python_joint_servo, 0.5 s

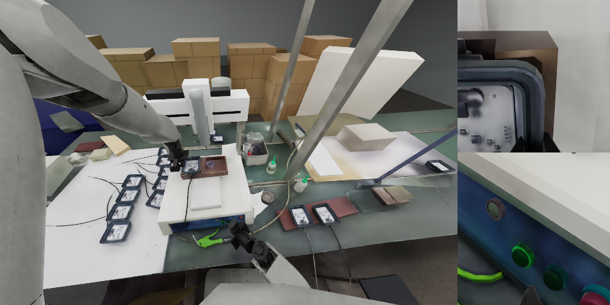R joints 20 -22 37 113 -1 -26 5, 334 63 123, 59 61 -53, 72 -69 1, 0. L joints -59 165 0 -87 -9 -34 3, 616 333 271, 0 0 -100, -10 100 0, 11. Torso joints -155. Base. Camera 157 60 863, 69 1 -73, 0 -100 -1
right.servo_j([0.352, -0.391, 0.654, 1.979, -0.020, -0.451, 0.081])
right.gripper.move(0.000)
left.servo_j([-1.029, 2.877, 0.000, -1.512, -0.151, -0.587, 0.049])
left.gripper.move(0.011)
torso.move(-0.155)
base.move(0.000, 0.000, 0.000)

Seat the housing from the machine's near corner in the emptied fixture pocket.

right.servo_j([0.352, -0.386, 0.650, 1.971, -0.023, -0.451, 0.078])
left.servo_j([-1.031, 2.879, -0.002, -1.513, -0.153, -0.584, 0.050])
left.gripper.move(0.000)
